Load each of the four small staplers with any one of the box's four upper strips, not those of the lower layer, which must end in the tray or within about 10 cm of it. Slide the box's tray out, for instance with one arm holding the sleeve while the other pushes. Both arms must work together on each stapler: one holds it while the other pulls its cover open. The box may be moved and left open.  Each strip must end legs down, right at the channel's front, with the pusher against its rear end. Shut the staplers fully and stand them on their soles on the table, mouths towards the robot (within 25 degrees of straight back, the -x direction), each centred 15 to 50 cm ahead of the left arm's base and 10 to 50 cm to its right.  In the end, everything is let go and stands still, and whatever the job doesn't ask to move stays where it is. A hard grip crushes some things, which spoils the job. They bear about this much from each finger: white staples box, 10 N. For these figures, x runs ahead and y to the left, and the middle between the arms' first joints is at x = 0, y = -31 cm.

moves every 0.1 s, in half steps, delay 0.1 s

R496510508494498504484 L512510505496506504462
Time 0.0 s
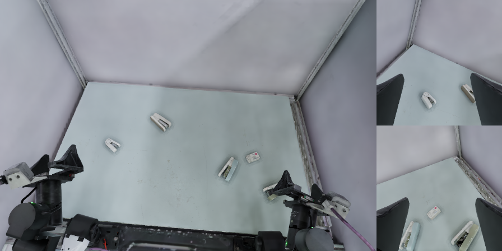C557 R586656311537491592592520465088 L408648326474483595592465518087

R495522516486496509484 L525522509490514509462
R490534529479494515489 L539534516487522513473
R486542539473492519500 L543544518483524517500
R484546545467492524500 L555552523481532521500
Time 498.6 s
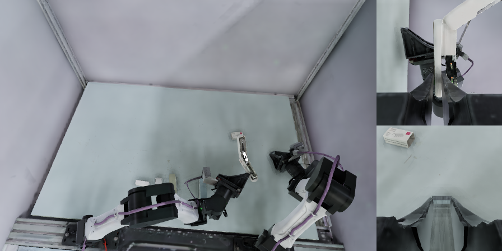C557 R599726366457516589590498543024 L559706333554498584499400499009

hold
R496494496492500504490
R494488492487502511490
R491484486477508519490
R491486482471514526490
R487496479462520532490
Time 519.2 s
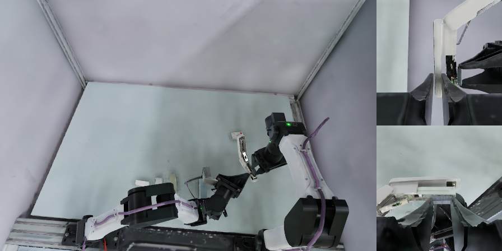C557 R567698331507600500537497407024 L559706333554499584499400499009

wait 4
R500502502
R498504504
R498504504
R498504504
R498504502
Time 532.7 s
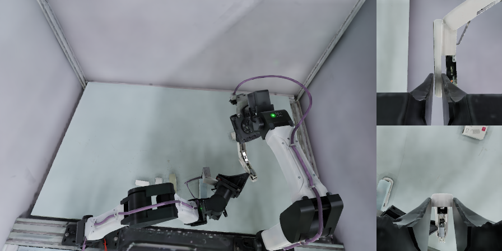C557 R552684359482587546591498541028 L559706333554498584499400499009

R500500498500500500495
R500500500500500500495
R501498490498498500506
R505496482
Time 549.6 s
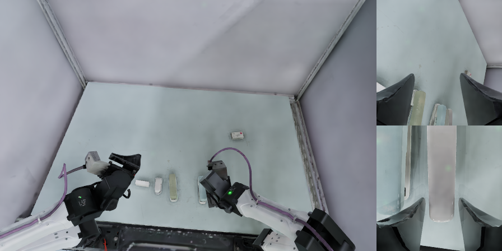C557 R535729315497589545598494519045 L454688337502539592554422532059

R490486507504500506500
R490486509504500506500
R490486509504500506500
R500484498500498502500
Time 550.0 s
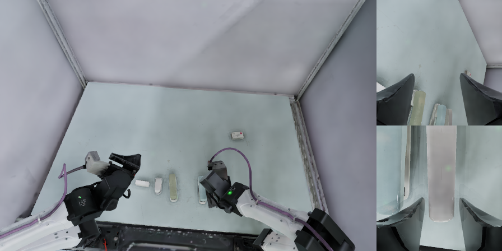C557 R534728315497589545598494519046 L454688337502539592554422532059

R507482488498498498500
R509470485
R507462486
R501462490498496498500
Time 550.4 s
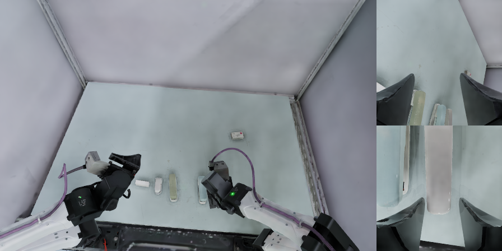C557 R536726314496589545598494519046 L454688337502539592554422532059

R498466492
R507468486496496494500
R513464477494496492500
R533444488494508494514
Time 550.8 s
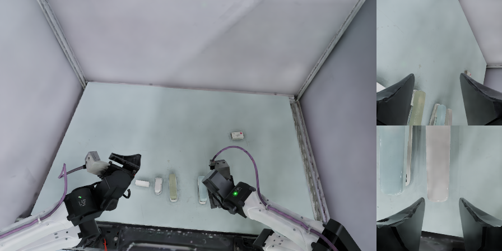C557 R536721313496589545598494520046 L454688337502539592554422532059

R554426501496520496514
R573420522498536498511
R586422535500546500500
R590434537500548498500
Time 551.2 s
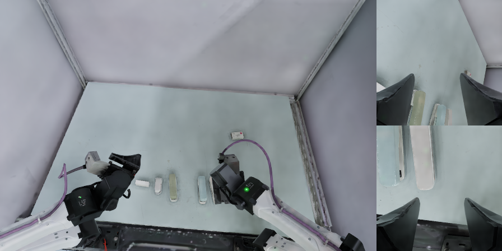C557 R542710315500589546599495509059 L454688337502539592554422532059

R588442537498548498500
R576452530498540498500
R559460525498532498500
R543472516496522496500
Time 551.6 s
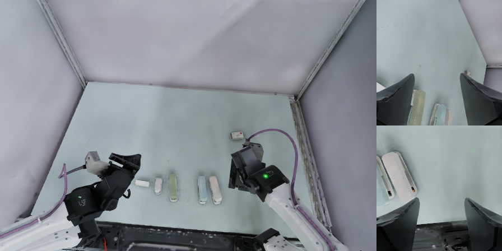C557 R555701322511588546598497482060 L454688337502539592554422532059

R533480512496516496500
R525486509496512498500
R523486509498510498500
R519488509498508498500
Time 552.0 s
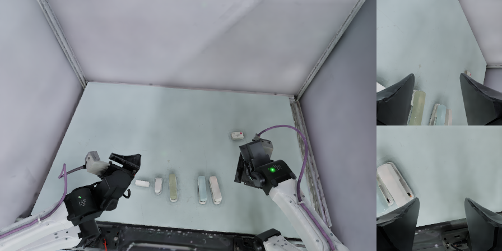C557 R560698323516588544596496473060 L454688337502539592554422532059

R517486511498508498500
R517486513498508498500
R517486513498508498500
R517488511500508498500
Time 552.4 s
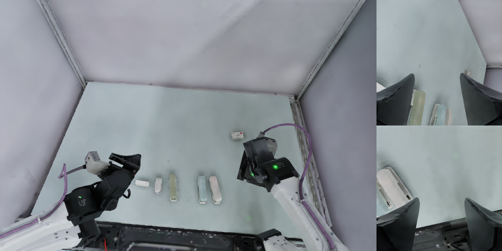C557 R562696324518588543595496469060 L454688337502539592554422532059

R512490507
R508494506
R506494506
R504494506
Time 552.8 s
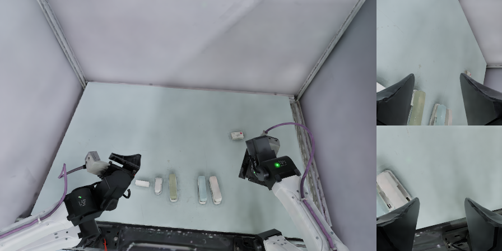C557 R564696325519588543594496466060 L454688337502539592554422532059

R504494506
R504494506
R504494506
R504496504
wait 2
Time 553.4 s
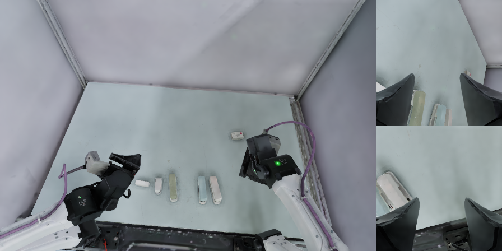C557 R564695326519588543594496466060 L454688337502539592554422532059

hold
hold
hold
hold
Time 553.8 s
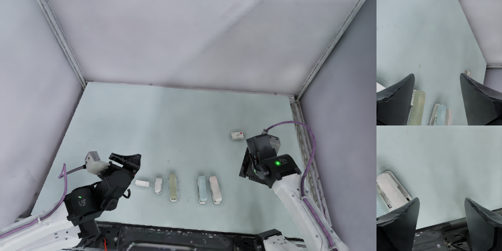C557 R564695326519588542594496466060 L454688337502539592554422532059

hold
hold
hold
hold
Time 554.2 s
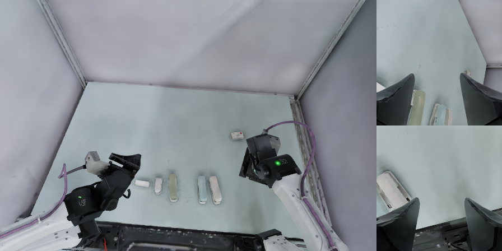C557 R564695326519588542594496466060 L454688337502539592554422532059

hold
hold
hold
hold
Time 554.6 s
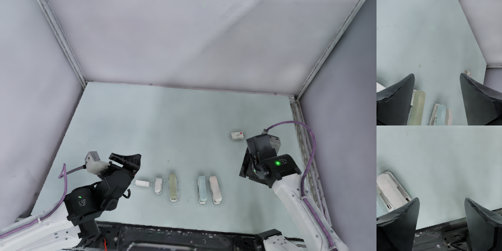C557 R564695326520588543594495466060 L454688337502539592554422532059

hold
hold
hold
hold
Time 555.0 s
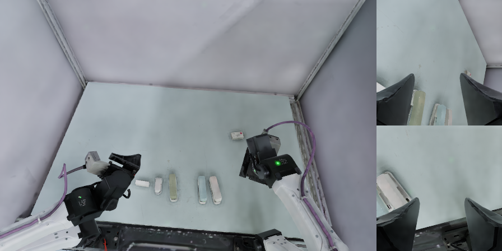C557 R564695326520588543594495466060 L454688337502539592554422532059

done
